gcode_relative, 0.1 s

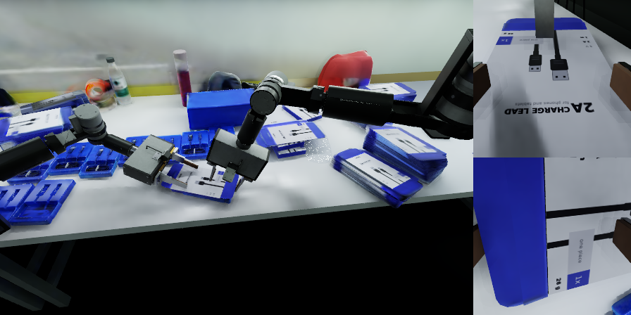R 568 39 33, 8 31 -95, 22 92 32, 73. L 591 146 40, -24 -92 -31, -97 26 0, 74. Base. Camera 134 2 536, 73 0 -68, 1 -100 0

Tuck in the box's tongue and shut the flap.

T1 G91 G1 X0.4 Y1.5 Z2.3 A1.2 B-0.2 C0.0 S74.0
